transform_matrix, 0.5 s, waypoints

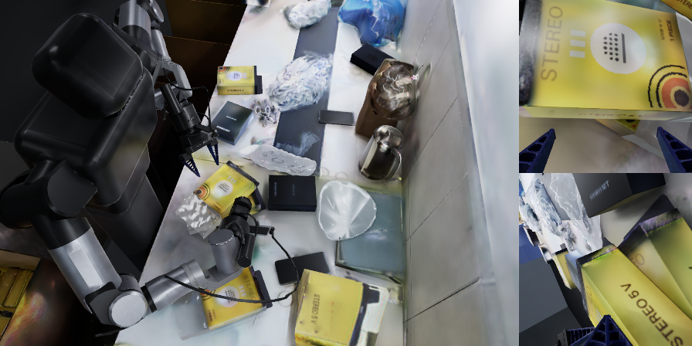R 316 74 130, -1 87 -50, -24 -49 -84, 0. L 169 173 121, 52 -50 -69, -47 -84 26, 88. Camera 491 -474 1159, -11 54 -84, 98 21 0
right matrix: 0.971 -0.237 -0.012 0.316 -0.109 -0.489 0.865 0.074 -0.211 -0.839 -0.501 0.130; gripper: 0.000
left matrix: 0.711 -0.470 0.523 0.169 -0.186 -0.843 -0.505 0.173 0.678 0.262 -0.687 0.121; gripper: 0.088

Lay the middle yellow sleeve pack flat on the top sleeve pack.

right matrix: 0.971 -0.238 -0.012 0.316 -0.109 -0.490 0.865 0.074 -0.211 -0.839 -0.502 0.130
left matrix: 0.701 -0.467 0.539 0.166 -0.177 -0.846 -0.504 0.165 0.691 0.258 -0.675 0.121; gripper: 0.090
